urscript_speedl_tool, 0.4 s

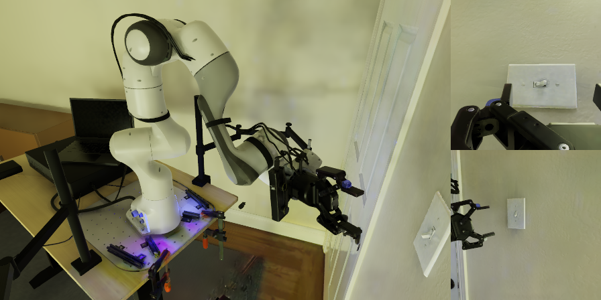R 269 361 410, 46 -18 -87, 14 98 -13, 83. Camera 734, 0 46 89, 100 0 0

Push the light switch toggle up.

speedl(in_tool([-0.015, 0.004, 0.029, 0.15, -0.11, -0.07]), a=5)
rq_move(0)
